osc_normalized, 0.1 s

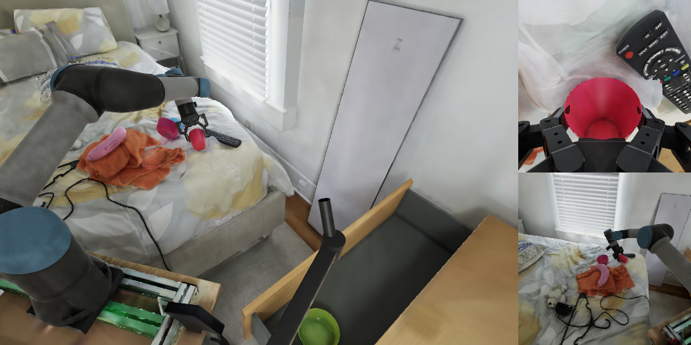R 773 70 31, -34 -40 -85, 49 -85 20, 71. Camera -171 -470 752, 72 19 -67, 25 -97 0

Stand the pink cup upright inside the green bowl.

[-0.072, -0.032, 0.142, 0.013, -0.033, 0.010, 0.27]
